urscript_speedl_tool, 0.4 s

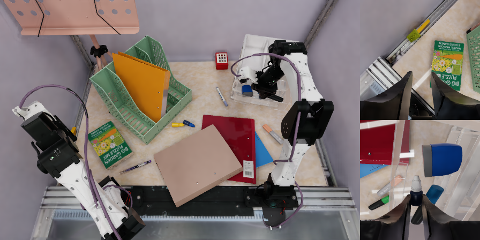R 307 758 547, -32 95 6, 9 -3 100, 20. L -423 650 313, -57 58 59, 72 0 70, 30. Camera 937, -4 87 50, 100 4 0

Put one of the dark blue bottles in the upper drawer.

speedl(in_tool([0.003, 0.001, -0.002, -0.01, -0.01, -0.03]), a=5) # right
rq_move(164) # right
speedl(in_tool([0.000, 0.000, 0.000, 0.00, 0.00, 0.00]), a=5) # left
rq_move(173) # left
